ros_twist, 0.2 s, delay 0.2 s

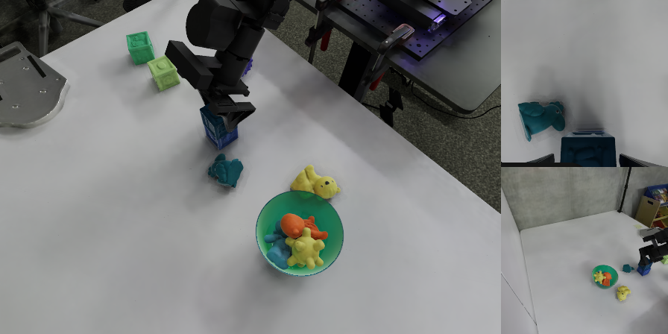R 549 -75 93, 58 -4 -81, -8 -100 -1, 74. Camera 756 258 627, -29 -34 -89, -75 66 -1

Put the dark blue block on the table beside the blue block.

twist: {linear: {x: -0.001, y: -0.001, z: -0.007}, angular: {x: 0.00, y: 0.00, z: 0.00}}
gripper: {position: 0.074}
